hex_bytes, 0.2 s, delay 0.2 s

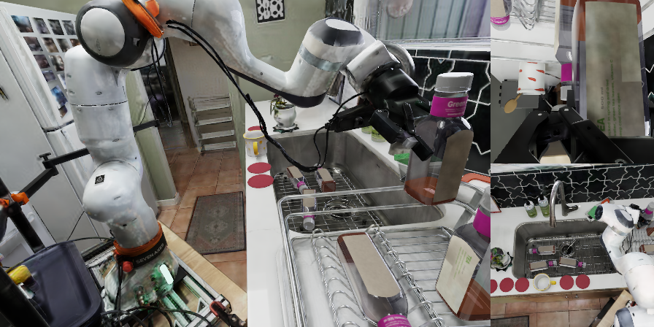R 288 187 350, 18 50 -85, 98 0 21, 60. Camera 675, -6 44 90, 99 13 0

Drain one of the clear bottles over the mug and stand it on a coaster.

97C75F5D080D77A525C5B
